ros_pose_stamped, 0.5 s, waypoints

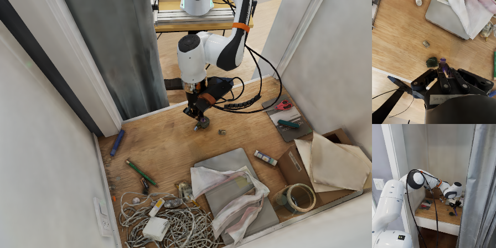R 718 -49 100, 22 11 -97, 66 -75 6, 17. Camera 1199 -128 993, -45 2 -89, 6 100 0
pose: {position: {x: 0.7184, y: -0.0490, z: 0.0998}, orientation: {x: -0.927, y: -0.353, z: -0.123, w: 0.013}}
gripper: {position: 0.0173}

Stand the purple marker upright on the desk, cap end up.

pose: {position: {x: 0.6827, y: 0.0762, z: 0.1180}, orientation: {x: -0.858, y: -0.397, z: -0.297, w: 0.131}}
gripper: {position: 0.0000}
